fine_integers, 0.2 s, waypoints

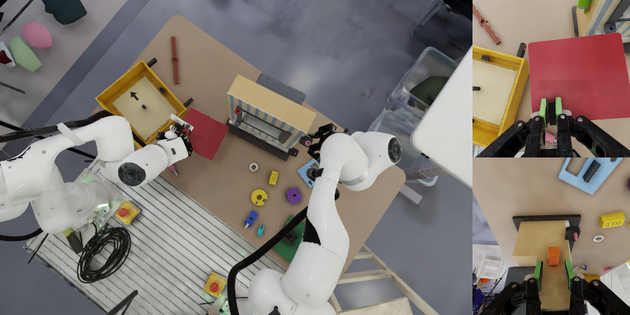R 684 -192 160, -8 52 -85, -99 -16 0, 32. L 424 175 176, 50 8 -86, 16 -99 0, 10. Camera 361 -111 1267, 11 8 -99, 59 -81 0
68412,-19214,16008,-20761,17671,5853,3233,42412,17515,17576,-29808,-2335,-8131,1019

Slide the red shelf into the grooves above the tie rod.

68401,-19197,16017,-20767,17661,5852,3234,41971,14410,17427,-29850,-2382,-8184,0
